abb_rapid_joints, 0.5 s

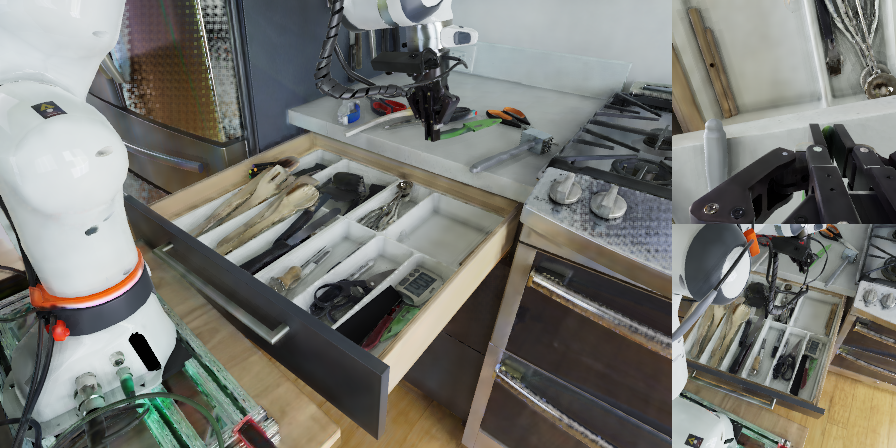R joints 3 28 -4 -98 -10 126 15, 668 -48 50, 0 -18 -98, 20 96 -17, 13. Camera -63 -514 412, 56 59 -57, 72 -70 -2
MoveAbsJ [2.7,27.7,-4.3,-98.0,-9.7,126.4,15.4], vmax, fine, tool0;
g_MoveTo 13.1;

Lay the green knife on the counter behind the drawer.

MoveAbsJ [3.2,30.7,-4.6,-96.5,-9.5,127.5,18.0], vmax, fine, tool0;
g_MoveTo 0.4;
